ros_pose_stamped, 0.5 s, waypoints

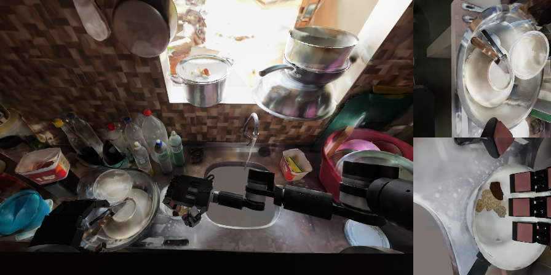R 371 114 104, -60 69 -40, 79 48 -38, 46, tips -26 91 162, -31 136 164, -36 160 142, -32 179 116. L 251 358 219, 54 -78 -31, -75 -62 23, 100, tips -28 -95 161, 20 -200 201, 15 -225 176, 13 -242 144. Base. Camera 113 -1 862, 66 1 -75, 0 -100 -1
right_pose: {position: {x: 0.3713, y: 0.1142, z: 0.1043}, orientation: {x: -0.497, y: -0.671, z: -0.118, w: 0.537}}
right_gripper: {position: 0.0457}
right_thumb: {thumb_x: -0.0255, thumb_y: 0.0913, thumb_z: 0.1618}
right_index: {index_x: -0.0310, index_y: 0.1357, index_z: 0.1635}
right_middle: {middle_x: -0.0364, middle_y: 0.1597, middle_z: 0.1419}
right_ring: {ring_x: -0.0325, ring_y: 0.1795, ring_z: 0.1158}
left_pose: {position: {x: 0.2515, y: 0.3582, z: 0.2190}, orientation: {x: 0.758, y: -0.285, z: 0.483, w: 0.333}}
left_gripper: {position: 0.1002}
left_thumb: {thumb_x: -0.0279, thumb_y: -0.0952, thumb_z: 0.1607}
left_index: {index_x: 0.0202, index_y: -0.2001, index_z: 0.2008}
left_middle: {middle_x: 0.0147, middle_y: -0.2252, middle_z: 0.1759}
left_ring: {ring_x: 0.0128, ring_y: -0.2422, ring_z: 0.1444}
base: {forward: 0.0000, left: 0.0000, turn_left: 0.000}

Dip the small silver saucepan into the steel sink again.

right_pose: {position: {x: 0.3738, y: 0.1174, z: 0.0431}, orientation: {x: -0.493, y: -0.675, z: -0.114, w: 0.537}}
right_gripper: {position: 0.0449}
right_thumb: {thumb_x: -0.0258, thumb_y: 0.0911, thumb_z: 0.1619}
left_pose: {position: {x: 0.2514, y: 0.3583, z: 0.2190}, orientation: {x: 0.758, y: -0.284, z: 0.484, w: 0.332}}
left_gripper: {position: 0.0998}
left_thumb: {thumb_x: -0.0270, thumb_y: -0.0957, thumb_z: 0.1603}
left_index: {index_x: 0.0208, index_y: -0.2005, index_z: 0.2010}
left_middle: {middle_x: 0.0152, middle_y: -0.2255, middle_z: 0.1761}
left_ring: {ring_x: 0.0130, ring_y: -0.2424, ring_z: 0.1444}
base: {forward: 0.0000, left: -0.0001, turn_left: 0.000}
